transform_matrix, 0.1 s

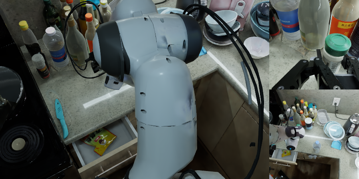R 654 238 112, 67 54 -51, 63 -77 1, 38. Camera -118 73 1030, 55 0 -83, 1 -100 0
matrix: 0.383 0.635 0.671 0.654 0.329 -0.773 0.543 0.238 0.863 0.013 -0.505 0.112; gripper: 0.038

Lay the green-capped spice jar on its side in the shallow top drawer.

matrix: 0.304 0.792 0.530 0.616 0.426 -0.610 0.668 0.224 0.852 0.023 -0.523 0.131; gripper: 0.000
